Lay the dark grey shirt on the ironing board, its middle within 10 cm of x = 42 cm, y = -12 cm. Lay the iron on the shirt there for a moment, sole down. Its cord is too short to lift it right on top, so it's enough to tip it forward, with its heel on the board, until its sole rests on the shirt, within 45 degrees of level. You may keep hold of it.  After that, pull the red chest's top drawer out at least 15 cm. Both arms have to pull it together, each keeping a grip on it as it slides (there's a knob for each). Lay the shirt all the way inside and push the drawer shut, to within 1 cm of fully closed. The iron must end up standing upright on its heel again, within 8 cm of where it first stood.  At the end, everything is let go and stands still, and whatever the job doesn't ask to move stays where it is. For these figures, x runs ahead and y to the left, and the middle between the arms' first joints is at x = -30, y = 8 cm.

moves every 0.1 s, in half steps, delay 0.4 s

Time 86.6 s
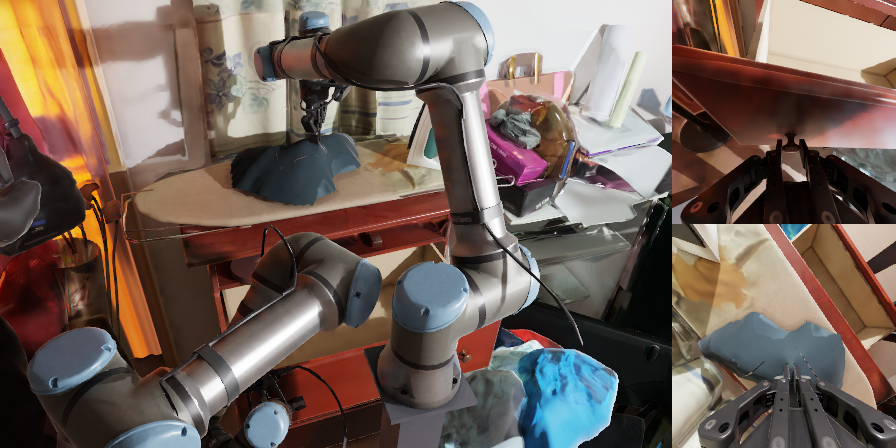C537 R486663573500600499466499406009 L466768437498576565592477530029

R544414433 L494496501
R553432417 L494496501
R573460388 L494496501
R582476373 L494496501
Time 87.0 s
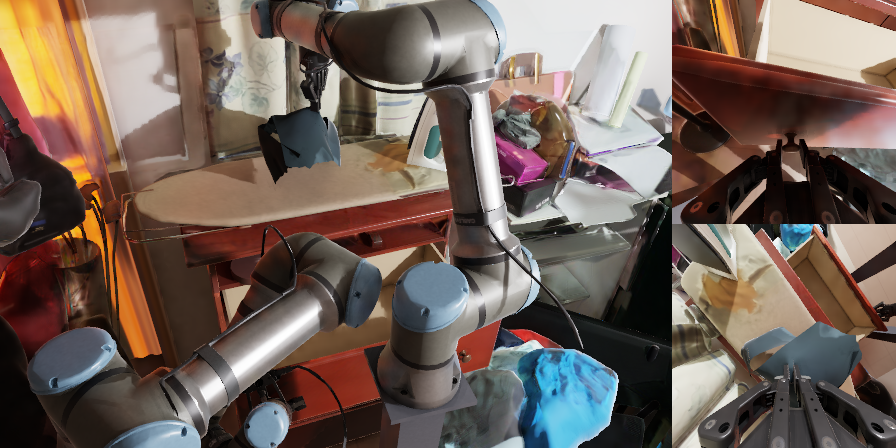C537 R487640571500600499466499406009 L466768437498576565592477530029

R594490363 L494496501
R596492364 L494496501
R603496369 L494496501
R608496372 L494496501
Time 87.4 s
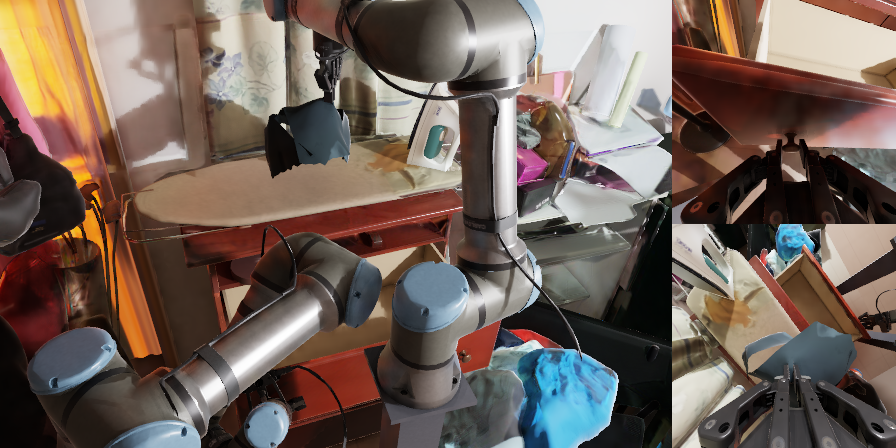C537 R498629554500600499466499406009 L466768437498576565592477530029

R617498382 L494496501
R623498383 L494496501
R625502390 L494496501
R627504392 L494496501
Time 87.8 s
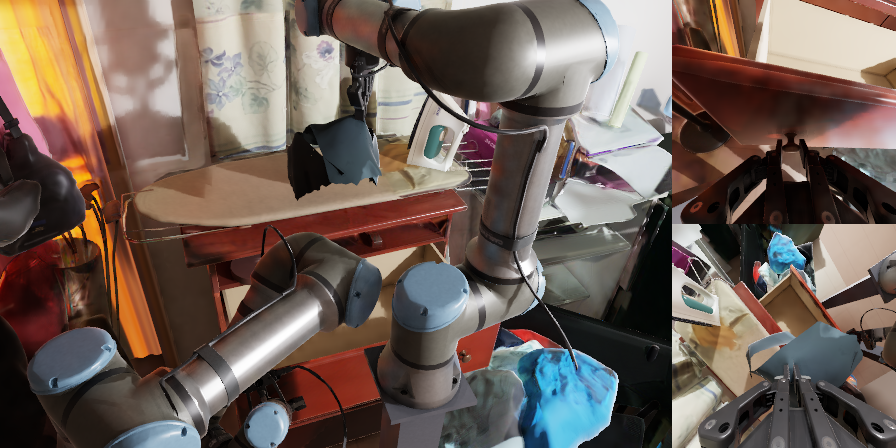C537 R516628530500600499466499406009 L466768437498576565592477530029

R612524408 L494496501
R595538419 L494496501
R566568442 L494496501
R549586457 L494496501
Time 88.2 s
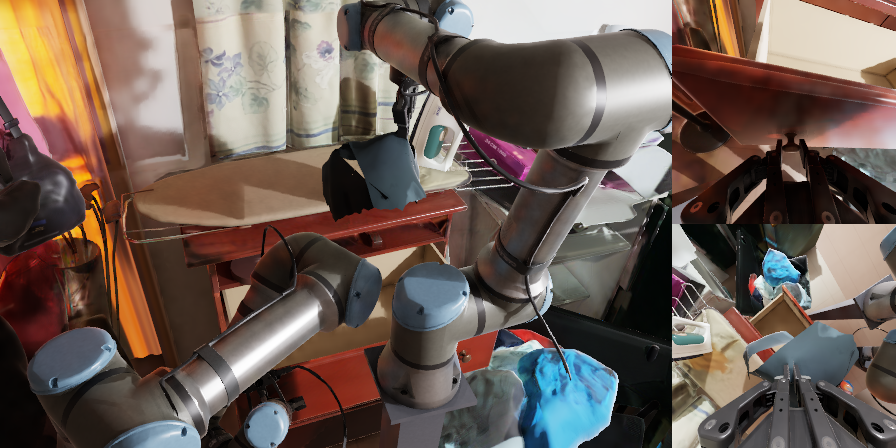C537 R539629508500600499466499406009 L466768437498576565592477530029

R520616479 L494496501
R504630491 L494496501
R490640498 L494496501
R488638500 L494496501
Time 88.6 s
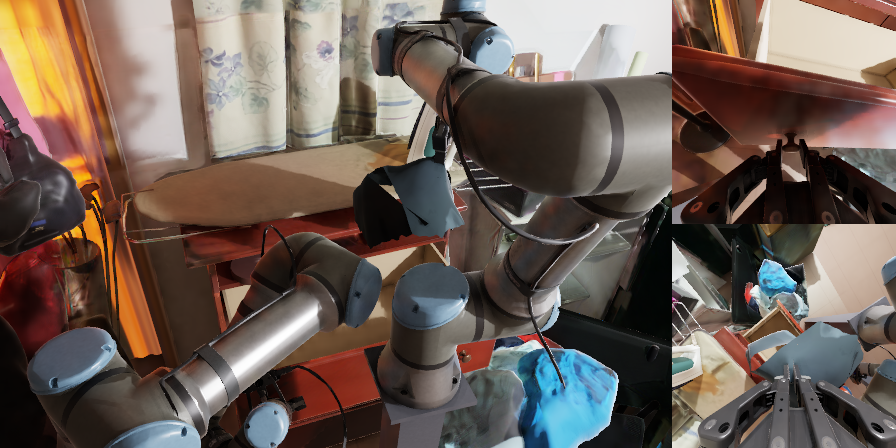C537 R555637495500600499466499406009 L466768437498576565592477530029

R481628502 L494496501
R476618506 L494496501
R474610507 L494496501
R476608508 L494496501
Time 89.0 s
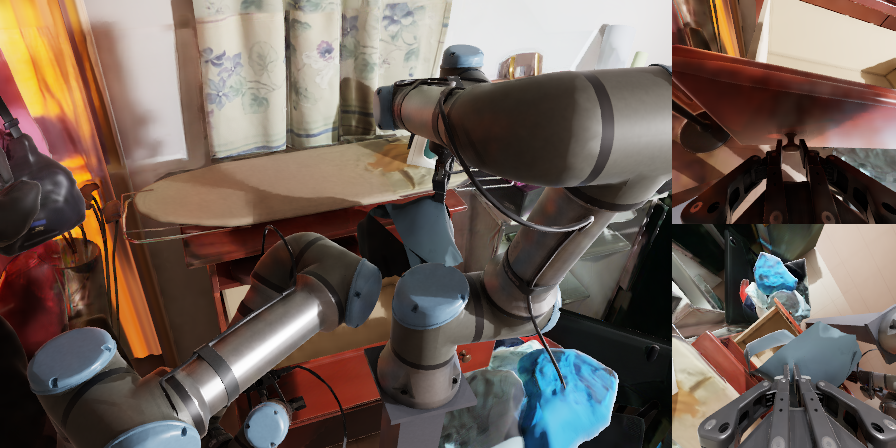C537 R556661493500600499466499406009 L466768437498576565592477530029

R475598512 L494496501
R477590516 L494496501
R477578522 L494496501
R479574524 L494496501
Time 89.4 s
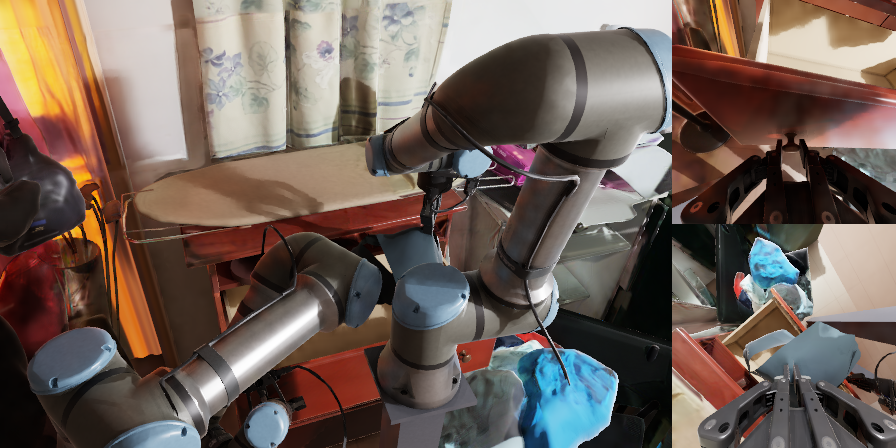C537 R552683494500600499466499406009 L466768437498576565592477530029

R481570527 L494496501
R485570526 L494496501
R489568526 L494496501
R491566527 L494496501
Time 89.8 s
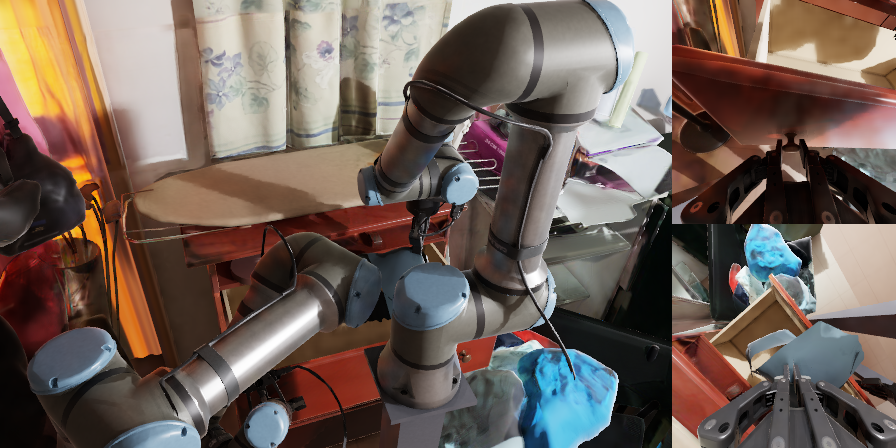C537 R548700497500600499466499406009 L466768437498576565592477530029

R493562525 L494496501
R494560521 L494496501
R493554523 L494496501
R491550527 L494496501
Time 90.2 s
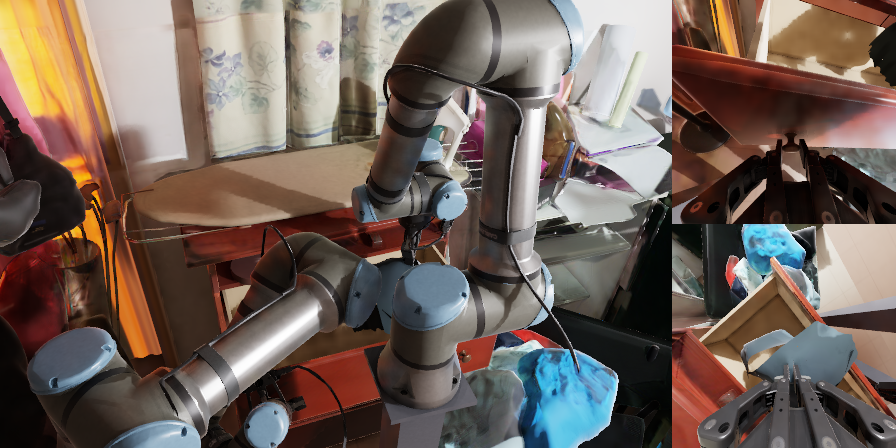C537 R545714502500600499466499406009 L466768437498576565592477530029

R489540535 L494496501
R486534538 L494496501
R489534535 L494496501
R490540531 L494496501
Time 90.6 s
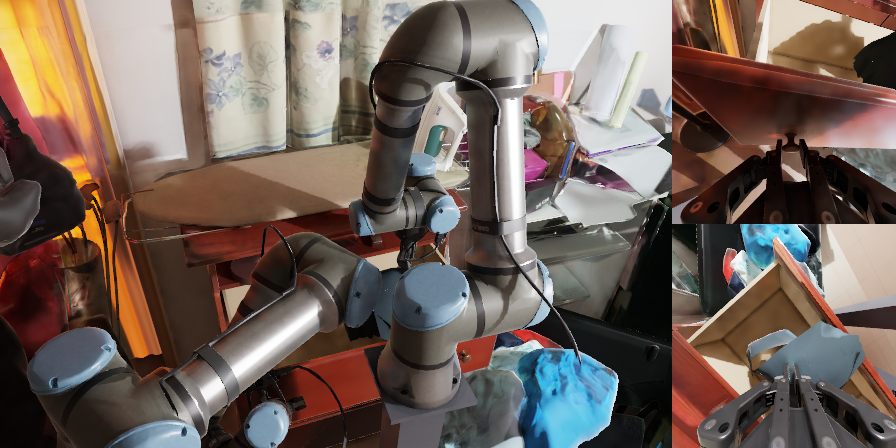C537 R544725506500600499466499406009 L466768437498576565592477530029

R492550519 L494496501
R493556513 L494496501
R495562505 L494496501
R496564499 L494496501
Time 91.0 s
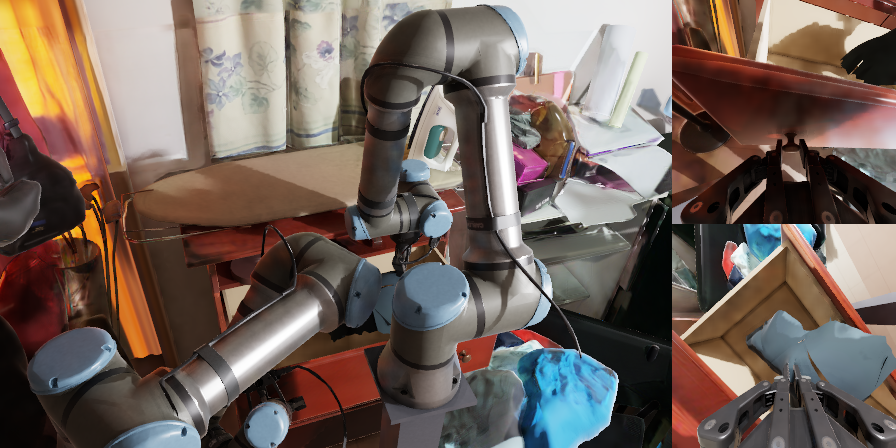C537 R542731510500600499466499406010 L466768437498576565592477530029

R495564495 L494496501
R495562495 L494496501
R491560494 L494496501
R487556495 L494496501
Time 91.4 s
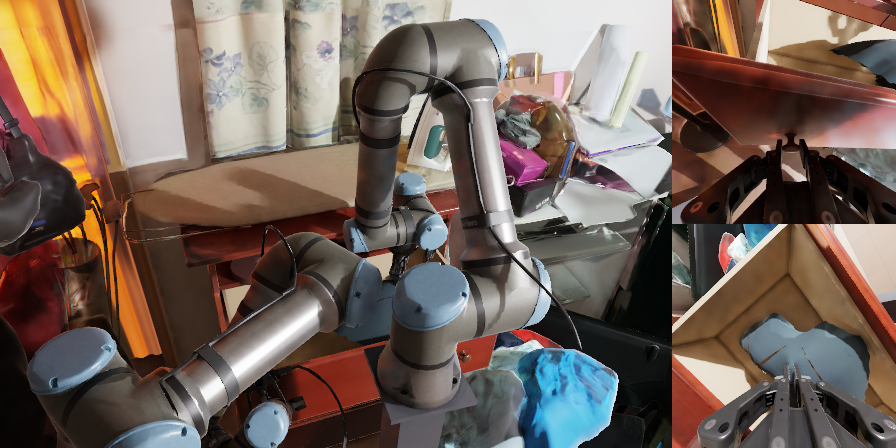C537 R541742512500600499466499406009 L466768437498576565592477530029

R485550495 L494496501
R486544497 L494496501
R491532496 L494496501
R494520499 L494496501
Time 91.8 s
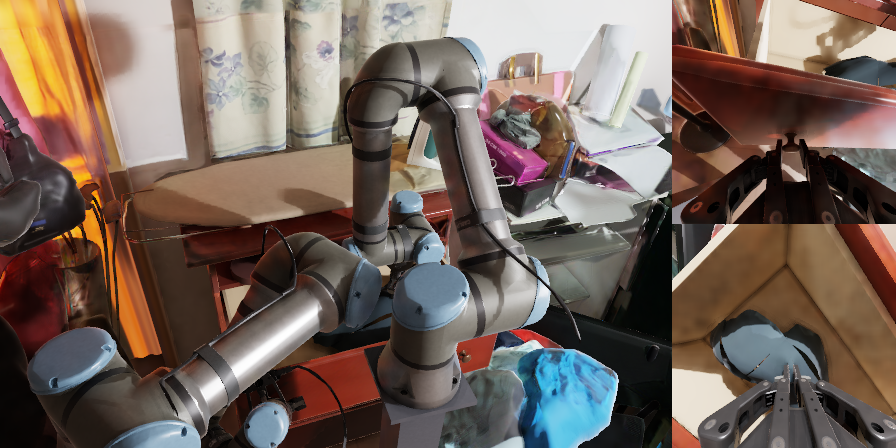C537 R540755510500600499466499406009 L466768437498576565592477530029

R498508500 L494496501
L494496501
L494496501
L494496501
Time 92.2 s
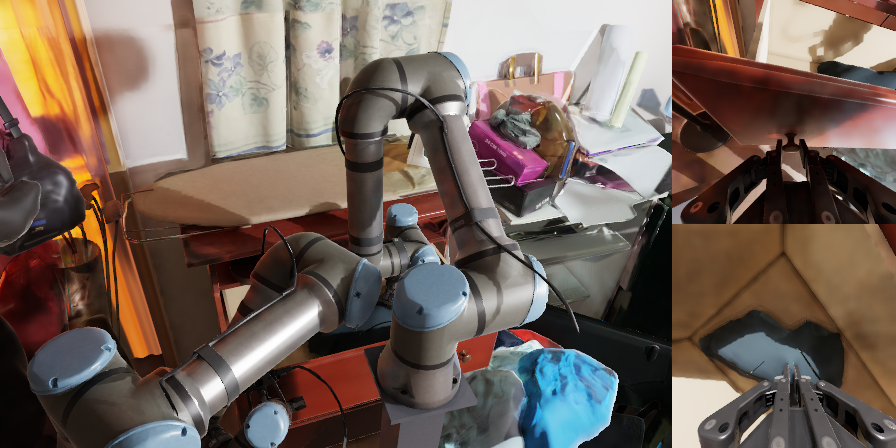C537 R538761510500600499466499406009 L466768437498576565592477530029

L494496501
L494496501
L494496501
L494496501
L494496501
L494496501
L494496501
L494496501
L494496501
R500500500500500500540 L494496501
R500500500500500500540 L494496501
R500500500500500500540 L494496501
R500500500500500500531 L494496501
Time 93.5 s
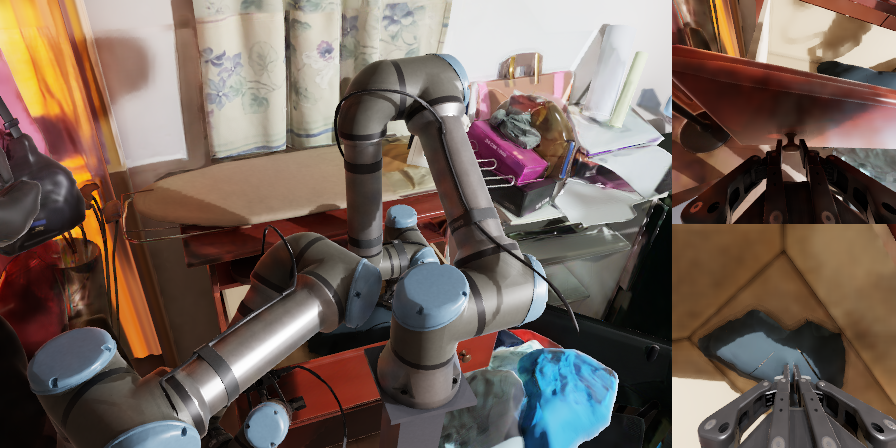C537 R538761510500600500466500406009 L466768437498576565592477530029

R500500500500500500519 L494496501
R500500500500500500506 L494496501
L494496501
L494496501
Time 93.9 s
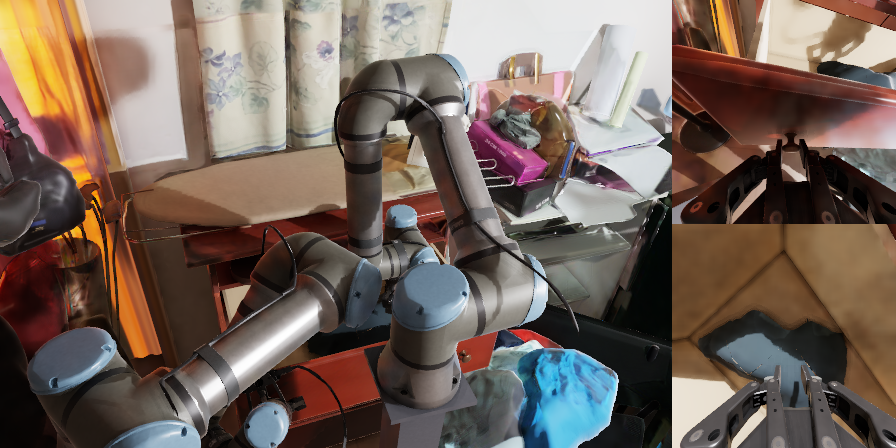C537 R538761510500600500466500406046 L466768437498576565592477530029

L494496501
L494496501
L494496501
L494496501
L494496501
R500486498 L494496501
R501472496 L494496501
R502434490 L494496501
R504408489 L494496501
R505390487 L493496505
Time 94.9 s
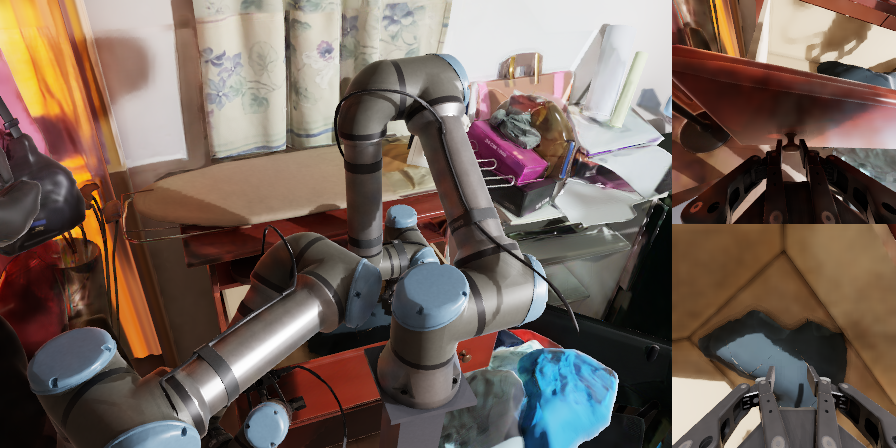C537 R538761510500600500466500406053 L466768437498576565592477530029

R505390487 L492496509
R505392485 L488496522
R505390487 L484498531
R505404487 L479498547
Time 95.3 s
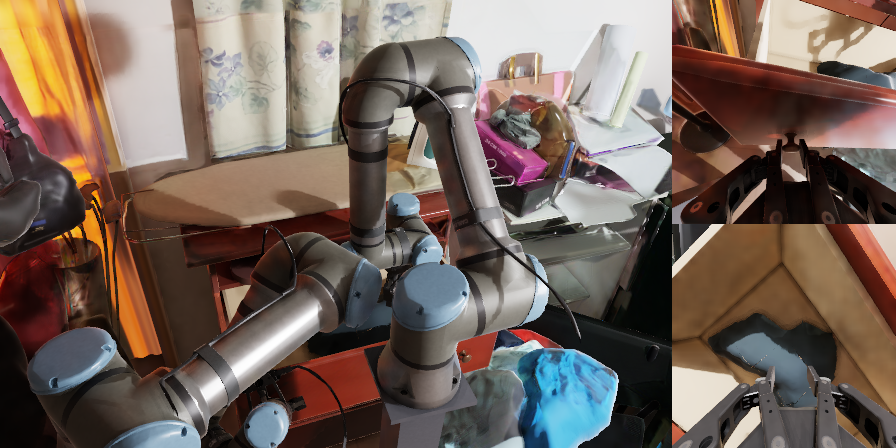C537 R538749508500600499466499406053 L466768437498576565592477530029

R504414489 L477498555
R503444493 L473498566
R501462496 L472498572
R500486498 L471498574
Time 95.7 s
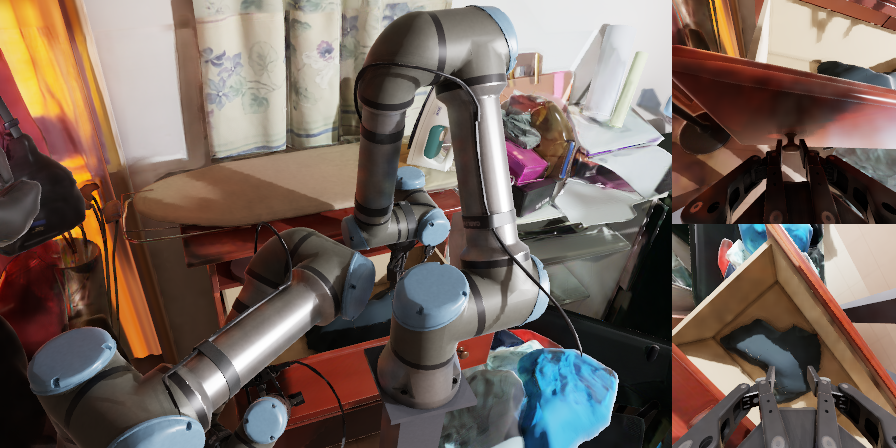C537 R539729505500600499466499406053 L465768441498576565592477530029

R500492498 L471498574
L471498574
L471498576
L471498574
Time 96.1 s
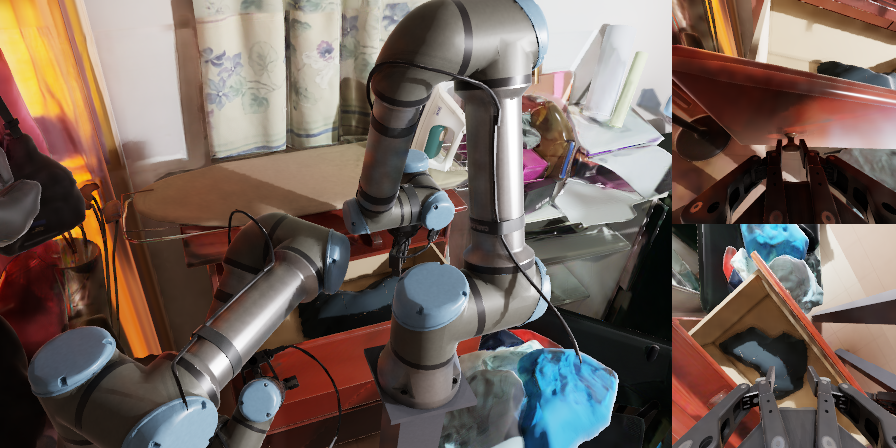C537 R539719504500600500466500406053 L461768452498576565592477530029

L471498574
L473498574
L473498576
L473498576
